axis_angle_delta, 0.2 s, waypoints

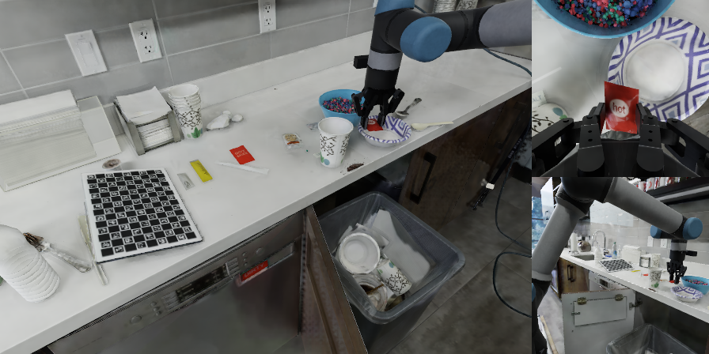R 671 -109 85, -1 0 -100, -41 -91 1, 35. Camera 179 514 524, 67 -38 -64, -52 -85 -5

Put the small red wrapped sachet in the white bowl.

position: -0.1 -7.6 -4.1; rotation: 0.00 -0.01 1.00 1.9
